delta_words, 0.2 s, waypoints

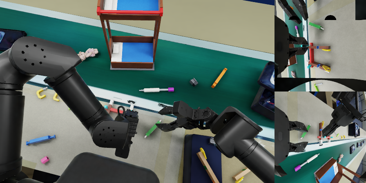R 103 809 212, -62 77 15, 25 0 97, 49. L -29 808 232, 8 87 49, -96 -6 26, 11. Camera 881, 0 92 39, 100 0 0

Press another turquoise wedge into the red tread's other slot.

R right 0 tipaway 0 open 1 L right 2 up 1 tipaway 0 close 11
